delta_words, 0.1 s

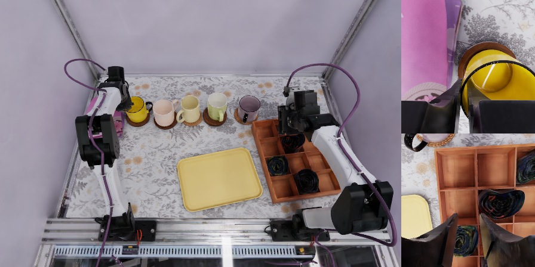R 303 808 514, -7 78 63, 99 -1 11, 32. L -336 898 675, -19 85 49, 94 2 33, 7. Camera 976, -1 86 52, 100 1 0

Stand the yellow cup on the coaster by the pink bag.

R right 0 L left 1 up 1 near 2 tipaway 0 open 26
